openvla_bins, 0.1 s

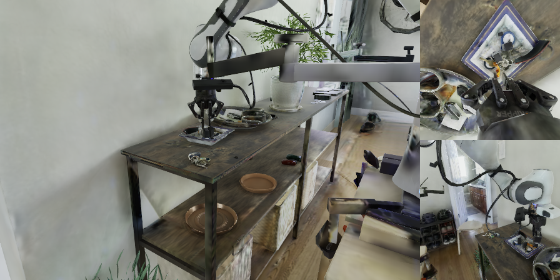R -16 -56 1057, 0 95 32, -98 6 -18, 20. Camera 322, 0 -95 -32

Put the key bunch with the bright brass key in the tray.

128 128 128 128 128 128 59
